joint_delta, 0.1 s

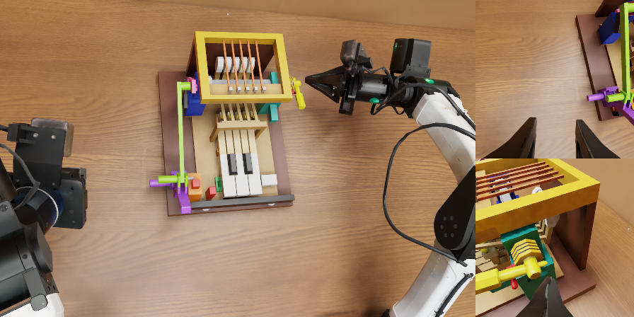R joints -4 129 98 -32 -64 -53, 510 -139 144, 28 88 -39, 94 -34 -10, 0. L joints 24 68 68 -59 25 21, 292 298 251, 59 -21 -78, -14 -98 16, 29. Camera 140 206 860, 27 -23 -93, -6 -97 23

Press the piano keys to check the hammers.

R509497507499472505500 L500500500500500500501
